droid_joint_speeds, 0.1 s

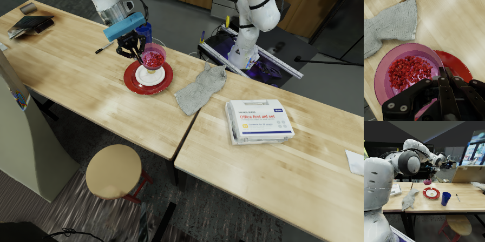R joints -16 25 -3 -77 19 90 85, 627 -114 197, -12 35 -93, 95 -23 -21, 4. Camera 875 428 724, -32 -36 -88, -75 66 1

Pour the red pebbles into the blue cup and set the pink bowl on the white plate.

[-0.05, 0.00, -0.08, 0.08, -0.18, -0.10, -0.02, 0.99]
